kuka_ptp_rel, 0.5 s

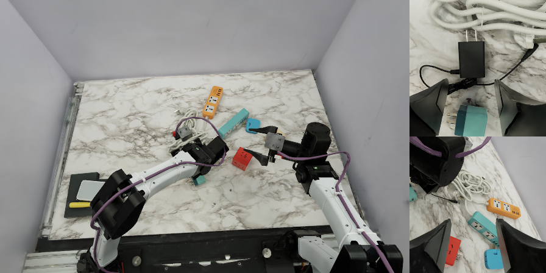R joints -3 69 38 10 -68 -50, 321 -175 212, 41 90 -13, 82 -30 49, 62. L joints -51 121 89 -50 -38 -77, 327 27 43, 57 30 -77, 47 -89 0, 61. Camera -3 -21 889, 45 -1 -89, -6 -100 -1

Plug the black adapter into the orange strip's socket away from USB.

R: PTP_REL {A1 0.00, A2 -0.07, A3 0.00, A4 0.00, A5 0.00, A6 0.00}
R: GRIP(60.9)
L: PTP_REL {A1 0.61, A2 1.03, A3 -0.99, A4 2.47, A5 -0.30, A6 1.12}
L: GRIP(50.5)
